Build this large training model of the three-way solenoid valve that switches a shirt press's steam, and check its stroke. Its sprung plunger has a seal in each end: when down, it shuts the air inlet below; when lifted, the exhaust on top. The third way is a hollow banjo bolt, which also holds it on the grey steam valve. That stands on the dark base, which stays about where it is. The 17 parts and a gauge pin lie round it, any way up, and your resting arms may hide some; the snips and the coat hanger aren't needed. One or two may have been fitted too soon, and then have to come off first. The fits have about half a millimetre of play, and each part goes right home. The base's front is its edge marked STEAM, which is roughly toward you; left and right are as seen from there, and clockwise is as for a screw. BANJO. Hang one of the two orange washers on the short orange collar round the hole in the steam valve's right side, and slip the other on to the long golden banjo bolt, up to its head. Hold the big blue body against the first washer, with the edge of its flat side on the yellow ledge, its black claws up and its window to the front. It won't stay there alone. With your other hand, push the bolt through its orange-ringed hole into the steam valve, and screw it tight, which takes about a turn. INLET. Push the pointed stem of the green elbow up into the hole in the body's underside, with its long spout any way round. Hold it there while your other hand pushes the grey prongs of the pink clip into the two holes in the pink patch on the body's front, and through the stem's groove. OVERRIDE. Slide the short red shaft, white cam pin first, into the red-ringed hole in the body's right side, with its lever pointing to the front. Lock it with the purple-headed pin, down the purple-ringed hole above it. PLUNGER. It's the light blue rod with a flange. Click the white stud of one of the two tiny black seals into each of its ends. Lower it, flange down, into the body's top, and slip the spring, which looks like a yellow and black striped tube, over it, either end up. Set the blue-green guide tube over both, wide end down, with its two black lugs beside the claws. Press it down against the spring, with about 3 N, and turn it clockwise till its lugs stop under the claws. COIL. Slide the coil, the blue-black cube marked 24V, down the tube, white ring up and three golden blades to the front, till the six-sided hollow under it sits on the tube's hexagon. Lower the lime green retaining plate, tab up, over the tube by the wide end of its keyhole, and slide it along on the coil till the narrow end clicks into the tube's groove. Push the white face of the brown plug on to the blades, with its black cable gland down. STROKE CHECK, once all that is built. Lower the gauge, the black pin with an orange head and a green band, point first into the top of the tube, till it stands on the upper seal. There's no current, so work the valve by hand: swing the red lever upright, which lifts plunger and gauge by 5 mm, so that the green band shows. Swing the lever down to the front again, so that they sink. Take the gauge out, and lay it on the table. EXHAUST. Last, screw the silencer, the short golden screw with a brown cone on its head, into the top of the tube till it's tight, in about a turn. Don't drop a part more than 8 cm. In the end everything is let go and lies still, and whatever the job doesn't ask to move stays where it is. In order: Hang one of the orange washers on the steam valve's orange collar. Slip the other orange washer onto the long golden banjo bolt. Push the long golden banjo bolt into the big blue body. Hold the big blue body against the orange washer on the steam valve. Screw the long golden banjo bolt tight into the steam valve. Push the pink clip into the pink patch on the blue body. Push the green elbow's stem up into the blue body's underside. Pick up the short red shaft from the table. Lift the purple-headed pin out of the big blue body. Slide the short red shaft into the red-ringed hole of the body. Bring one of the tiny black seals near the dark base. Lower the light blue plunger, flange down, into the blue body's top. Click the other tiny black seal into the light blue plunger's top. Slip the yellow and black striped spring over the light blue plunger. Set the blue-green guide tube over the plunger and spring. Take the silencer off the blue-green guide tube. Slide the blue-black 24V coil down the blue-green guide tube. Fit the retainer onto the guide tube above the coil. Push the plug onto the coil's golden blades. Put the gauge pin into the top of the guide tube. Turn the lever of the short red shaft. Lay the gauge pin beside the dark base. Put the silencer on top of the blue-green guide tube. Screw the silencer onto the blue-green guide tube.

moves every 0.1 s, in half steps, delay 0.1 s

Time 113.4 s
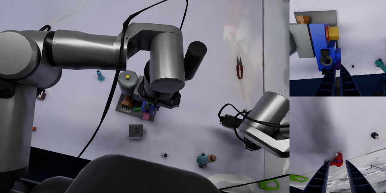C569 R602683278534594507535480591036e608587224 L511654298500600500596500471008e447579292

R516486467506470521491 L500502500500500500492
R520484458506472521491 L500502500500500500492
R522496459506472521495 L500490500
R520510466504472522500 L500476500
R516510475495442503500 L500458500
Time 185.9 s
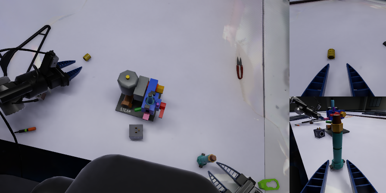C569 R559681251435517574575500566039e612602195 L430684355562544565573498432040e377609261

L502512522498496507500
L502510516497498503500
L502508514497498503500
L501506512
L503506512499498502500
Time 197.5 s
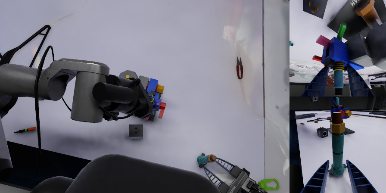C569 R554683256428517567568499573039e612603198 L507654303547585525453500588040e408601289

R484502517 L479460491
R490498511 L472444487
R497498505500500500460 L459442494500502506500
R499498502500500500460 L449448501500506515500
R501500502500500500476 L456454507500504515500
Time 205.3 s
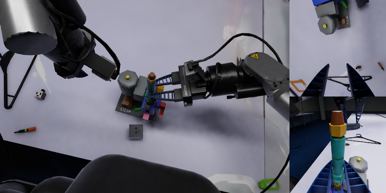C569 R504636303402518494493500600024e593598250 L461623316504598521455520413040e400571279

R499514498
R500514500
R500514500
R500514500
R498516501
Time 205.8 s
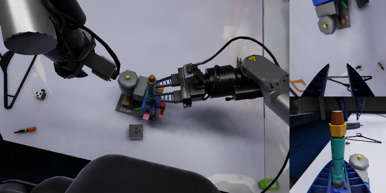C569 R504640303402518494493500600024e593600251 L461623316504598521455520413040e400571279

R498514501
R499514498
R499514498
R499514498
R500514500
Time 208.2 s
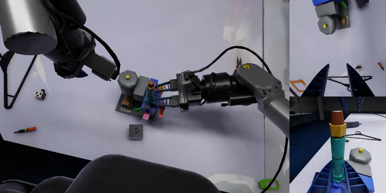C569 R503647303402517500500500600024e594605248 L461623316504598521455520413040e400571279

R502506501499524498490
R502506501499524498490
R502506501500524500490
R504506501500524500490
R504506501499524498490
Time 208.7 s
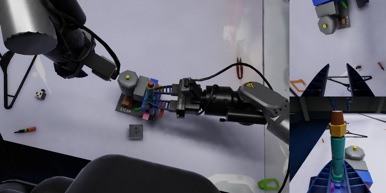C569 R503647304404517520521500598024e602603238 L461623316504598521455520413040e400571279

R502506501499524498490
R504506501500524500490
R504506501498524501490
R504506501498524499490
R504506501499524498490
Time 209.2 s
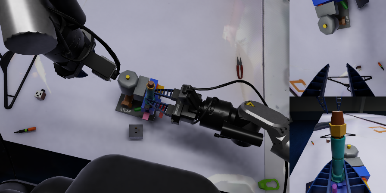C569 R503647304410518540540499591024e606605229 L461623316504598521455520413040e400571279

R504506501498524501490
R504506501498524501490
R504506501498524501490
R504506501498524501490
R504504501498524501490
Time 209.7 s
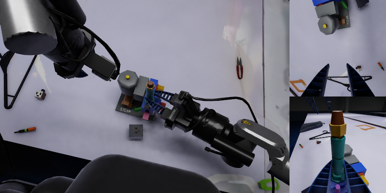C569 R504647304420518557558499581024e607613220 L461623316504598521455520413040e400571279

R504504501498526501490
R504506501498526501490
R504506499498514501490e493526481
R500500500500500500490
R500500500500500500490
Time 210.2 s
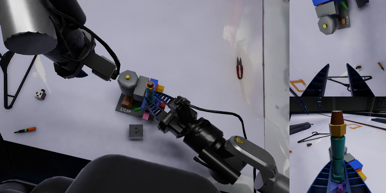C569 R504647305429517568569498573024e605623213 L461623316504598521455520413040e400571279

hold
hold
hold
hold
L523490492496500501500
L546480486490500501500
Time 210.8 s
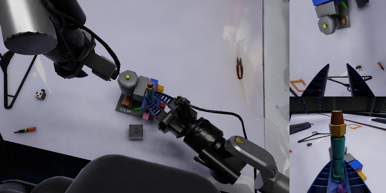C569 R504647305429517568569499572024e605622214 L462622315504598520455519413040e403570280

L561474482490500501500
L563474481492498502500
L565476479494500502500e560466509
L565478479494500502500e559464503
L563478481496500501500
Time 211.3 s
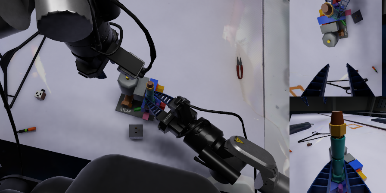C569 R504647305429517568569499572024e605622214 L479616310503599512455512411040e418566285

L563480479494500502500
L565484479494500502500
L565490481494500502500
L557494481494498502500
L538496488
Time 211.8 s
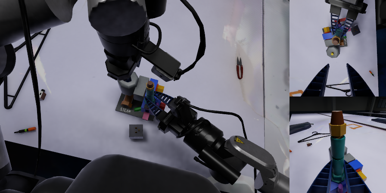C569 R504647305429517568569499572024e605622214 L496613305502600507456507411040e433562286

L527508491496500501500
L523516492494500502500
L521520492
L515516494496498501500
L512514497
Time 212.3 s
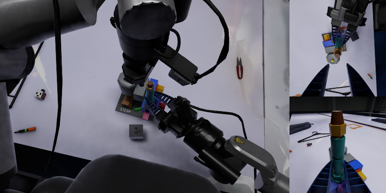C569 R504647305429517568569499572024e605622214 L501615303501600504456504410040e441563286

L510512497496500501500e507494496
L510510497e505494497
L508506498
L509508496498500499500
L508510498
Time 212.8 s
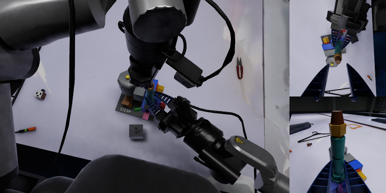C569 R504647305429517568569499572024e605622214 L504618303501600502455503411040e443563286

L504506499
hold
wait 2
L500516500
L500528500
L496528501
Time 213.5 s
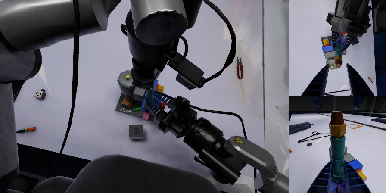C569 R504647305429517568569499572024e605622214 L505621303501600502455502411040e443564287

L496520501
L498516501
L498514501498498501500
L499514502
L501514502
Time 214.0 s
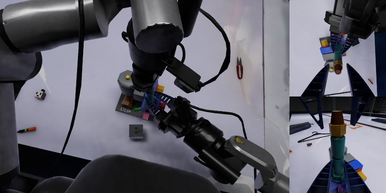C569 R504647305429517568569499572024e605622214 L505625303501600501456501410040e442566288

L500510500
L499508498
L500508500
L498506501500500500460
L498502501500500500460
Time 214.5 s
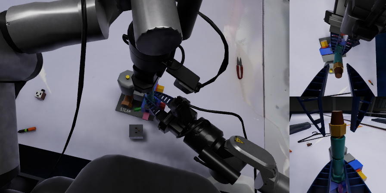C569 R504647305429517568569499572024e605622214 L505627303501600501456501410025e442566288

L498500501500500500475
L500500500500500500479
L500500500500500500479
L500500500500500500479
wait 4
L500500500500458500490
L500500500500418500490
L498500501498408501490
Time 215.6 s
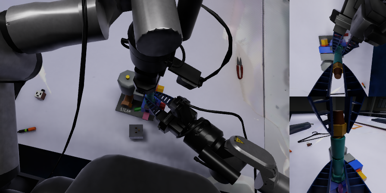C569 R504647305429517568569499572024e605622214 L505627303501600501486501401021e442566288

L498500501498408501490
L498500501498408501490e502506501
L498500501500408500490e502510506
L499500498498410501490
L499500498498410501490
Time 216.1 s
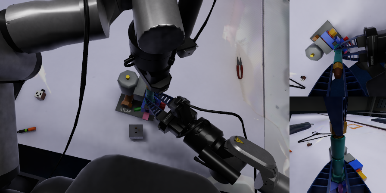C569 R504647305429517568569499572024e605622214 L505627303501600501569500428021e443565287

L499500498500408500490
L499500498499408498490
L499500498498410499490e497510505
L499500498498410501490e500514508
L501500498498410499490
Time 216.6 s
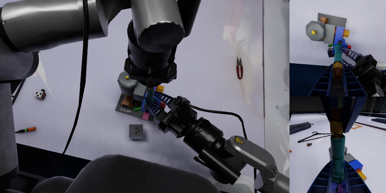C569 R504647305429517568569499572024e605622214 L505626303501600501600499509022e442564287

L499500498498408499490
L499500498498408499490
L499500498498410501490e499506504
L501500498498410501490e500512506
L501500498498410499490
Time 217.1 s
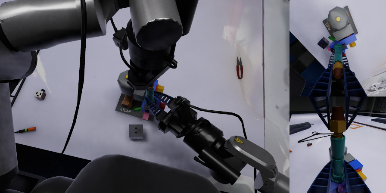C569 R504647305429517568569499572024e605622214 L504626303501600501555499583022e442564287

L501500498499408498490
L501500498500408500490
L502500499498410501490e501508504
L502500499498410499490e498514509
L501502498499450498490
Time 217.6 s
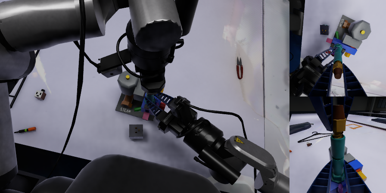C569 R504647305429517568569499572024e605622214 L505626303501600501469500595022e441563287

L502502499500490500490
hold
hold
hold
L502498499
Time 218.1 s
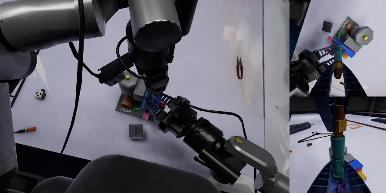C569 R504647305429517568569499572024e605622214 L505626303501600501465500594022e441564287

L502492499
L500490500
L499488498
L501490498
L502492499
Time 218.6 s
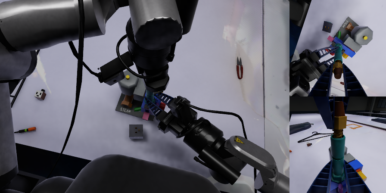C569 R504647305429517568569499572024e605622214 L505625303501600501465500594022e442563287

L500496500
hold
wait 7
R500500500500500500517 L500490500
R500500500500500500517 L500480500
R500500500500500500514 L502470499
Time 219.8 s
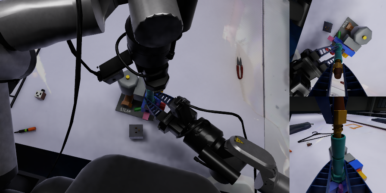C569 R504647304429518568569499572038e605622213 L504622303501600501465500594022e442563286

L502466499
R509496494 L502476499
R517494487 L502488499
R532490471 L502496499500548500490
R541486460499498498500 L502498499502594499490e506526515
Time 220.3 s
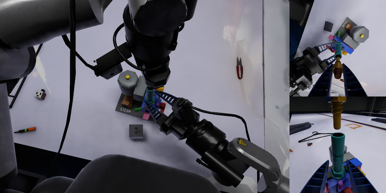C569 R507646301429517568569499572040e607617210 L504617302501600501481499598022e443562285

R541484450497484495500 L502502499500604500490e506530517
R535482443496470491500 L503504497498606501490
R528500443497466488522 L502504501500604500490
R518518442497468488522 L502504499502604499490
R506536445497470488511 L502502499501598502490
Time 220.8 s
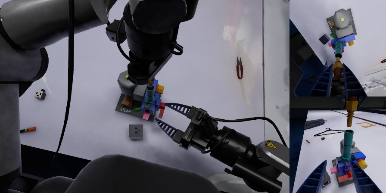C569 R513644286416524549550498587061e612599206 L504617303502600501574498567022e444566288

R498544447497470490500 L502502499501594502490
R499532463497478495500 L502502499500560500490
R496538470497482497500 L473512491505528495490e448488499
R489550466498476494500 L447520481510522491490e404486498
R489552466497478495500 L438518485511518493490
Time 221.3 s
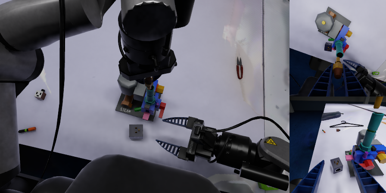C569 R512656275409530528528498596061e612598209 L499618300505600504598494521022e436568288

R492540479499484498500e496532516 L450536490505516488490
R495534487498488499500e495534512 L456552497504516482490
R496530491498490499500 L455560501503514481490
R496530491500488500500 L461562502501514481490
R495532489499488498500 L466566505501514481490
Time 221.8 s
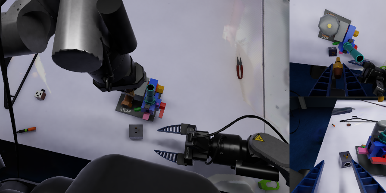C569 R510665270406532516516499599061e611605214 L488630299522597506597478505022e412573286

R495532489499490498500 L469566506501514481490
R496524491499492498500 L468568504503514481490
R499520496499492498500 L470570504503512481490
R499516498500494500500 L472570503504510482490
R499518498500494500500 L474570503508510481490
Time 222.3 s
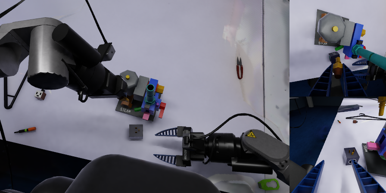C569 R510671269406533509509499600061e609609217 L482646301541591507591460490022e392582278

R499520496498494501500 L471574501509510481490
R499518498500494500500 L473566499508508483490
R499520498499494498500 L474566494514506482490
R499522496499492498500 L474570494522506480490
R499514498 L476554488512504489490
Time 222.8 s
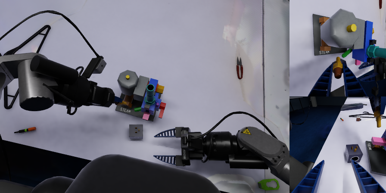C569 R509676268406534503504500600061e607613220 L477662303558580516580447474022e381586267

R499516498500494500500 L479548485514500492490
R499522496499492498500 L483550490529502486490
R499516498 L477556477530502490490
R500504500 L477552475533498491490
L481544476539498492490e471564452
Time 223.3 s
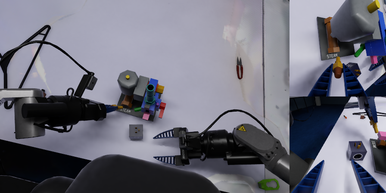C569 R509680267406534500500500600061e606615223 L472673301563570532577448463022e375591258

L484544469546496492490e467586438
L481542466550492495490e468602424
L481536466555488498490e472616408
L479526466556484500490e479622396
L479520466554480502490e490620385
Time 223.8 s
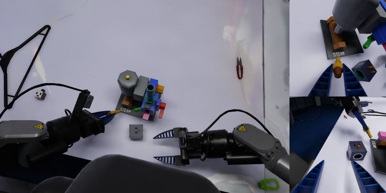C569 R509680267406535500500500600061e606615223 L469681297563557553578462450022e372606247

L477518467549476506490e503614384
L477518467540476510490e515598391
L483522465528480513490
L487518472524480514490
L489520474520484513490
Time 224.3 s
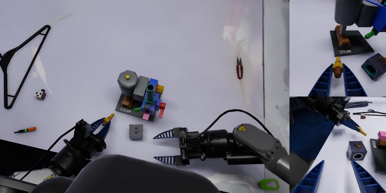C569 R509680267406535499500500600061e606615223 L465683292545537581589490455022e374628225

L494520479515488511490
L494518483513490509490
L497512488507494504490
L500514492
L501514496
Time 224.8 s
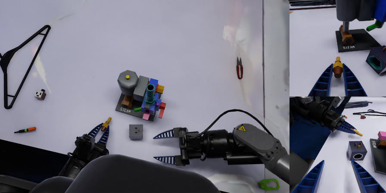C569 R509680267406535499500500600061e606615223 L463686289537531588592500461022e380636216

L501514498
L502510499
L501508498
L501508498
L503506497
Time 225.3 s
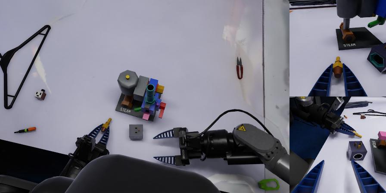C569 R509680267406535499500500600061e606615223 L463689289537531588592500461022e380637216

L503502497
hold
hold
L501502498500500500517
L502502499500500500517
L500502500498500501514
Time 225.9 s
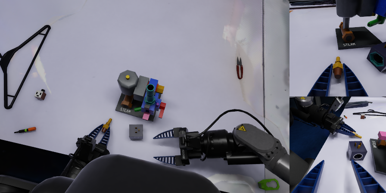C569 R509680267406535499500500600061e606615223 L463689288537531588592500461036e380638216

hold
hold
hold
hold
L496496491
